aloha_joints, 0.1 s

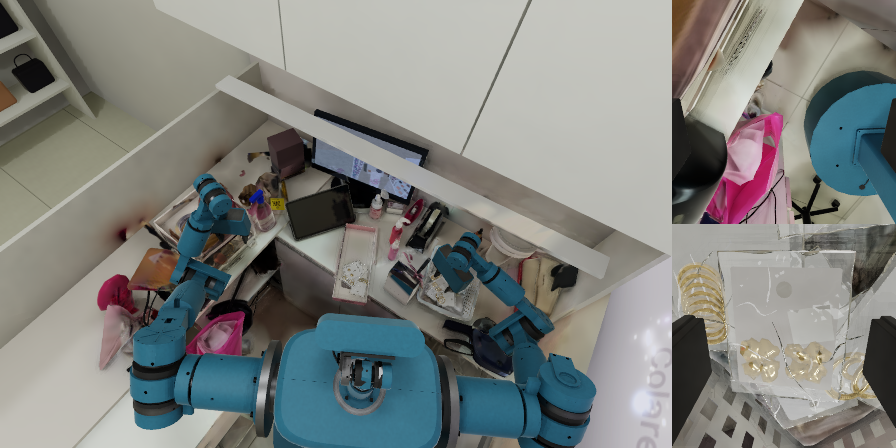R joints 143 -74 35 92 53 -109 -64, 453 -319 68, 0 0 -100, -86 -52 0, 57. L joints -132 -79 114 -114 -42 141 -46, 470 405 230, 4 -3 -100, -2 -100 3, 72. Camera -110 48 1288, 53 2 -85, 8 -100 2
[-2.300, -1.377, 1.982, -1.994, -0.731, 2.463, -0.802, 1.00, 2.494, -1.283, 0.607, 1.605, 0.926, -1.910, -1.113, 0.80]

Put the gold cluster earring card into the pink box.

[-2.300, -1.377, 1.982, -1.994, -0.731, 2.463, -0.802, 1.00, 2.495, -1.245, 0.634, 1.576, 0.916, -1.910, -1.256, 0.78]
